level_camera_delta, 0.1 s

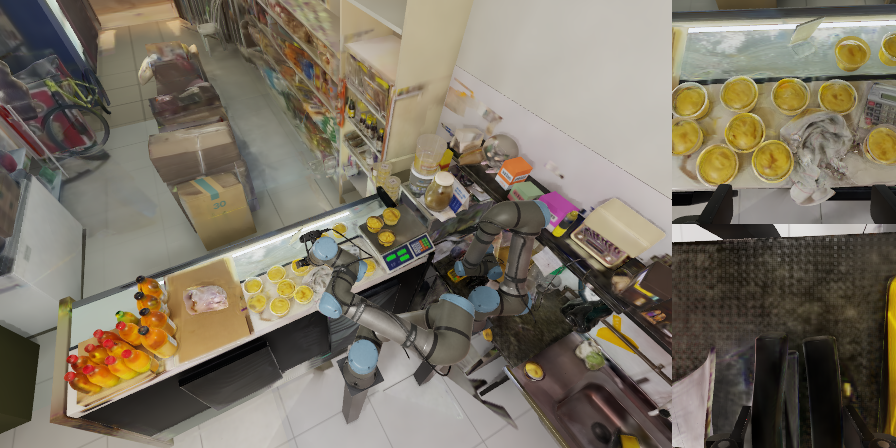R 820 1656 926, 10 99 -11, -42 14 89, 59. L -97 1104 717, -20 88 43, 91 1 41, 88. Camera 1529, 0 77 64, 100 0 0

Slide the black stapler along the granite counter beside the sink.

R491488497500500500471
